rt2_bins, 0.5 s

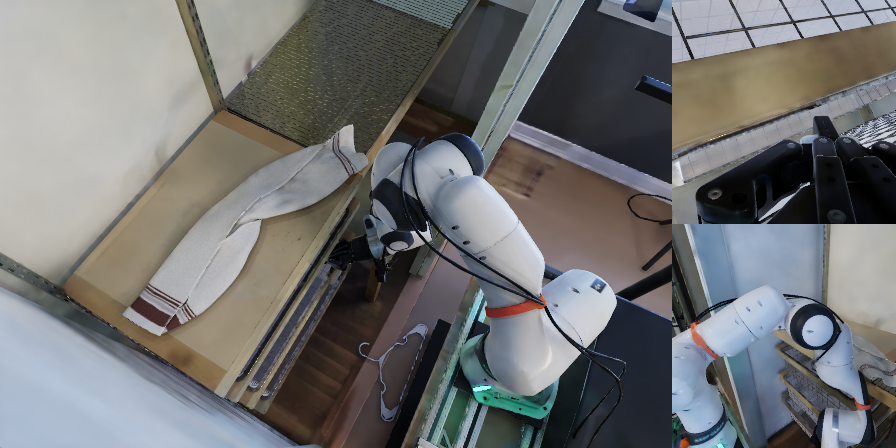R 512 -118 -332, 74 48 -47, -30 86 42, 0. Camera 247 318 920, 20 -40 -89, -89 -45 0

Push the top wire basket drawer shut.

0 128 128 128 128 128 128 255
